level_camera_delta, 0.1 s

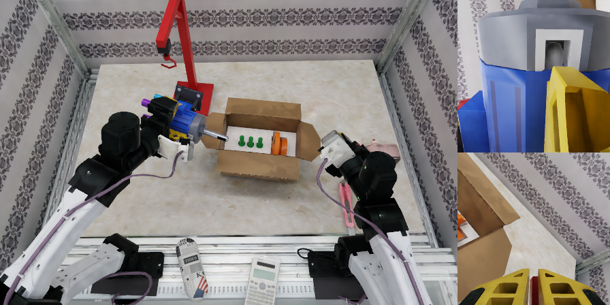R 257 707 436, -23 22 95, 70 -64 32, 5. L -147 640 451, 45 37 82, -18 93 -32, 86. Camera 956, -2 87 49, 100 2 0

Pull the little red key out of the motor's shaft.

R507504511501498509495 L501496501502499499460
